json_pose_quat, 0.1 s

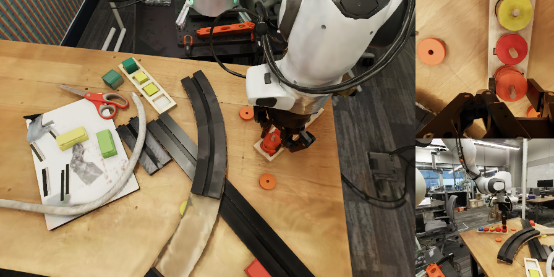R 569 99 50, 0 0 -100, 78 63 0, 36. Camera 805 -63 535, -45 3 -89, 5 100 0
{"arm": {"position": [0.569, 0.099, 0.050], "rotation": [0.002, -0.432, -0.902, -0.001], "gripper": 0.036}}

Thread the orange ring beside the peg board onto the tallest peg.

{"arm": {"position": [0.569, 0.099, 0.048], "rotation": [0.001, -0.432, -0.902, 0.000], "gripper": 0.056}}
